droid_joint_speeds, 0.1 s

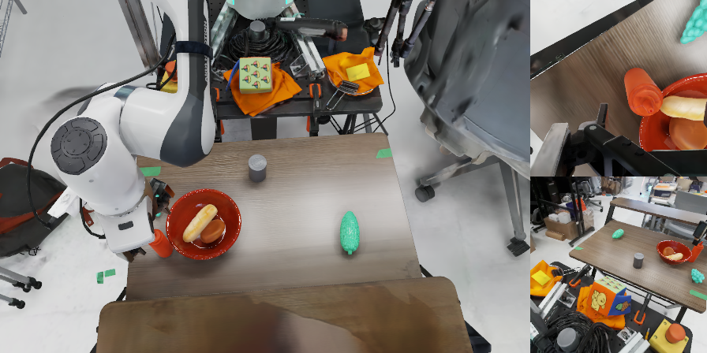R joints -20 47 4 -82 -4 128 -78, 688 -207 110, -3 1 -100, -89 45 3, 86. Camera 949 9 862, -45 0 -89, 1 100 0

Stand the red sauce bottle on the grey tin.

[-0.01, 0.06, 0.00, 0.01, 0.00, 0.05, 0.00, 0.18]
